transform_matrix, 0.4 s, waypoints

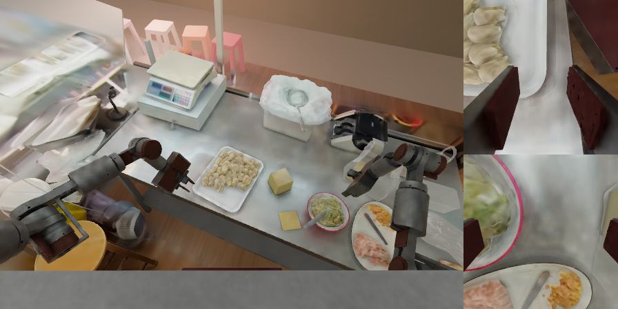R 495 -494 146, 16 4 -99, 71 -70 9, 84. L 525 187 96, -4 -46 -89, -85 48 -21, 33. Base. Camera 62 1 960, 59 0 -81, 0 -100 0
right matrix: 0.685 0.711 0.161 0.495 0.715 -0.698 0.039 -0.494 0.140 0.089 -0.986 0.146; gripper: 0.084
left matrix: -0.520 -0.853 -0.039 0.525 -0.748 0.477 -0.461 0.187 0.412 -0.210 -0.887 0.096; gripper: 0.033
base: 0.000 0.000 0.000

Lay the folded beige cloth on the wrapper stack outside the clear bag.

right matrix: 0.641 0.756 0.133 0.417 0.764 -0.645 -0.018 -0.618 0.072 0.113 -0.991 0.119
left matrix: -0.512 -0.858 -0.039 0.525 -0.753 0.471 -0.460 0.187 0.413 -0.206 -0.887 0.095; gripper: 0.034
